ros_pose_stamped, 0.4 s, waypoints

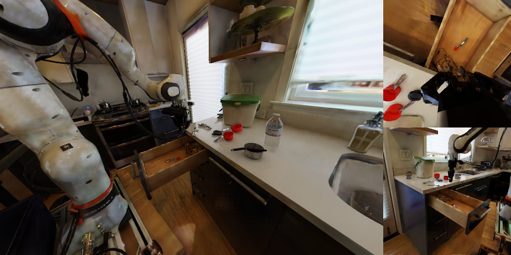R 484 26 68, -1 2 -100, -19 98 2, 30. Camera 73 -478 380, 64 65 -41, 68 -73 -9
pose: {position: {x: 0.4844, y: 0.0262, z: 0.0676}, orientation: {x: 0.097, y: -0.995, z: -0.009, w: 0.006}}
gripper: {position: 0.0300}

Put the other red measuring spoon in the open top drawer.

pose: {position: {x: 0.5485, y: 0.0107, z: 0.0795}, orientation: {x: 0.048, y: -0.999, z: 0.001, w: -0.001}}
gripper: {position: 0.0599}
